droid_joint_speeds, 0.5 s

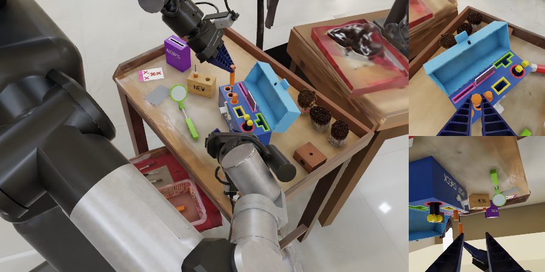R joints -21 -73 45 -112 -113 18 35, 366 -128 157, 40 70 -59, -83 55 10, 32. L joints -66 51 -63 -86 84 33 105, 514 11 187, 39 -65 -65, -86 -52 0, 14. Camera -23 -537 853, 39 48 -79, 78 -63 0

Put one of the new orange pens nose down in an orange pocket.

[0.00, 0.00, 0.00, 0.00, 0.00, 0.00, 0.00, 0.68, 0.04, -0.11, -0.06, 0.13, -0.04, -0.04, 0.05, 1.00]
